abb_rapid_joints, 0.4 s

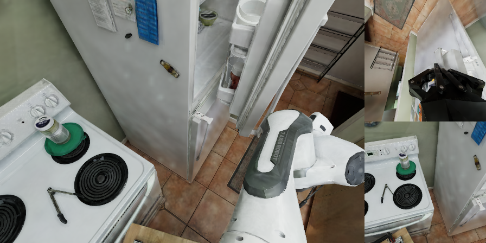R joints -21 -16 -6 -130 50 138 -78, 564 -184 289, 68 24 -69, -34 94 0, 0. Camera 130 35 878, 53 14 -84, 26 -97 0
MoveAbsJ [-21.0,-15.5,-5.6,-129.6,49.9,138.2,-78.2], vmax, fine, tool0;
g_MoveTo 0.0;

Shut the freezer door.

MoveAbsJ [-19.0,-21.8,1.6,-137.6,49.3,146.5,-69.2], vmax, fine, tool0;
g_MoveTo 0.3;
